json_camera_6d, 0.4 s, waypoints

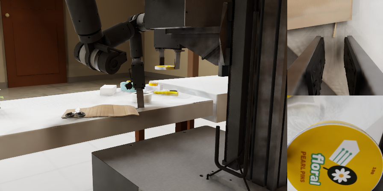R 111 -131 1283, 0 98 19, 64 15 -75, 85. L -11 32 1132, 8 98 19, -2 -19 98, 15. Camera 265, 0 -98 -19
{"right": {"position": [0.111, -0.131, 1.283], "rotation": [0.769, -0.122, 0.627, 0.639, 0.151, -0.754], "gripper": 0.085}, "left": {"position": [-0.011, 0.032, 1.132], "rotation": [-0.997, 0.079, -0.005, -0.019, -0.188, 0.982], "gripper": 0.015}}

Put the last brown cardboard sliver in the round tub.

{"right": {"position": [0.109, -0.130, 1.282], "rotation": [0.770, -0.124, 0.626, 0.638, 0.149, -0.755], "gripper": 0.074}, "left": {"position": [-0.014, 0.036, 1.133], "rotation": [-0.997, 0.075, -0.001, -0.015, -0.187, 0.982], "gripper": 0.015}}
